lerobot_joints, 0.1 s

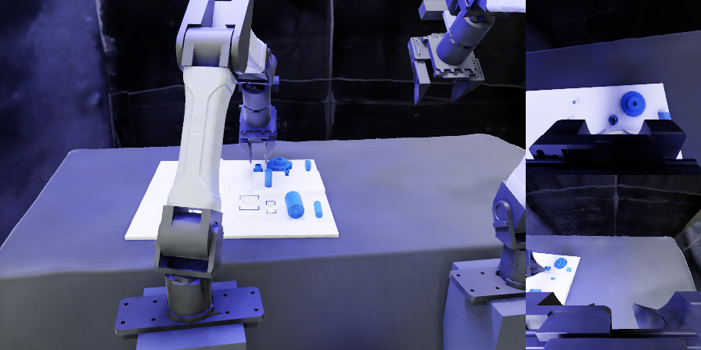R joints 0 73 71 -43 0 1, 330 -249 209, 70 0 -71, -1 -100 -1, 74. L joints -20 121 93 -30 -5 -8, 467 91 49, 53 -10 -84, -18 -98 0, 31. Camera -576 231 441, 92 -13 -38, -14 -99 0
{"right_j1.pos": -0.2, "right_j2.pos": 73.0, "right_j3.pos": 70.5, "right_j4.pos": -42.9, "right_j5.pos": -0.3, "right_j6.pos": 0.6, "right_grip.pos": 100, "left_j1.pos": -19.9, "left_j2.pos": 120.8, "left_j3.pos": 93.3, "left_j4.pos": -30.0, "left_j5.pos": -5.2, "left_j6.pos": -8.1, "left_grip.pos": 42}

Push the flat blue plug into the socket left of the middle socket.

{"right_j1.pos": -0.2, "right_j2.pos": 73.0, "right_j3.pos": 70.5, "right_j4.pos": -42.9, "right_j5.pos": -0.3, "right_j6.pos": 0.6, "right_grip.pos": 100, "left_j1.pos": -19.5, "left_j2.pos": 122.5, "left_j3.pos": 94.1, "left_j4.pos": -28.0, "left_j5.pos": -5.0, "left_j6.pos": -7.7, "left_grip.pos": 41}
